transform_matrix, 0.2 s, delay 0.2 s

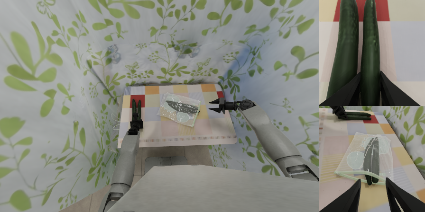R 507 -326 209, 30 78 -55, 95 -24 18, 44. L 476 243 22, 69 -1 -73, -1 -100 1, 32. Base. Camera 161 58 961, 43 0 -90, -3 -100 -1
right matrix: -0.001 0.954 0.301 0.507 0.579 -0.244 0.778 -0.326 0.815 0.175 -0.552 0.209; gripper: 0.044
left matrix: 0.727 -0.008 0.687 0.476 -0.002 -1.000 -0.009 0.243 0.687 0.005 -0.727 0.022; gripper: 0.032
base: 0.000 0.000 0.000

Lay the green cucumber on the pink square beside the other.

right matrix: -0.003 0.954 0.300 0.507 0.578 -0.243 0.779 -0.326 0.816 0.176 -0.551 0.209
left matrix: 0.727 -0.003 0.687 0.478 0.002 -1.000 -0.007 0.242 0.687 0.007 -0.727 0.019; gripper: 0.047
